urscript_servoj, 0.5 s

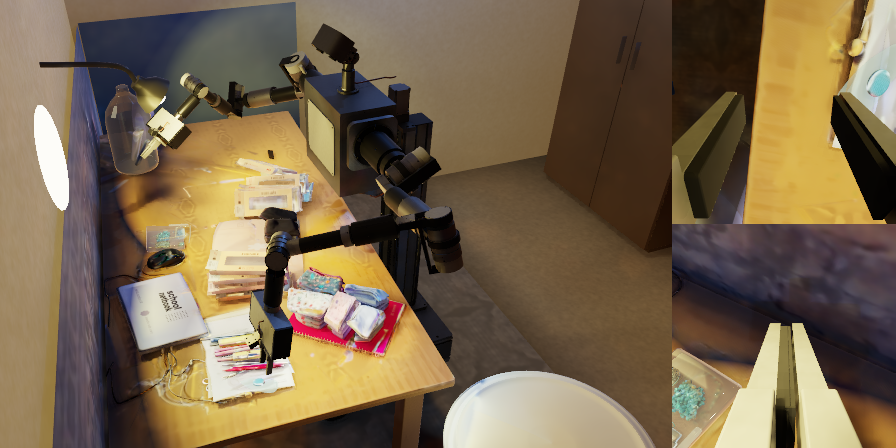R joints 150 -44 -120 -110 53 81 17, 672 -340 272, 79 23 -57, 35 -93 10, 0. L joints -61 17 72 -109 -94 67 -29, 551 653 182, 16 4 -99, 6 -100 -3, 34. Torso joints 492. Base. Head 9 52. Camera 795 1688 1300, -31 -76 -56, -93 38 0
servoj([2.6194, -0.7606, -2.0978, -1.9181, 0.9330, 1.4165, 0.3014]) # right
rq_move(255) # right
servoj([-1.0627, 0.2914, 1.2590, -1.8958, -1.6385, 1.1628, -0.5143]) # left
rq_move(148) # left
set_torso([0.492])
set_base([0.000, 0.000, 0.0000])
set_head([0.1502, 0.9007])

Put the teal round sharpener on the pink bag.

servoj([-0.5785, 0.3800, 0.7946, -1.8219, -1.5973, 1.2405, -0.3999]) # left
rq_move(149) # left
set_head([0.1485, 0.9005])
